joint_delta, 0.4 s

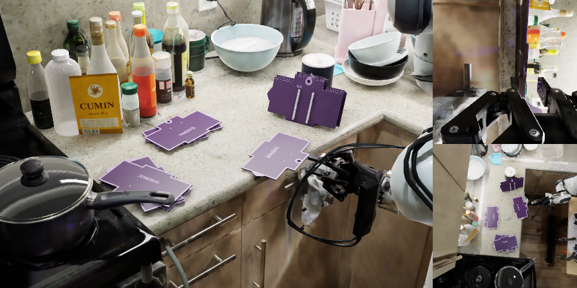R joints -42 49 -8 -130 115 84 -85, 491 -228 4, 95 30 -1, 1 1 100, 31. Camera -243 638 764, 66 -52 -54, -62 -78 0

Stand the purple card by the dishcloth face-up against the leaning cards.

R501501492501468488504499
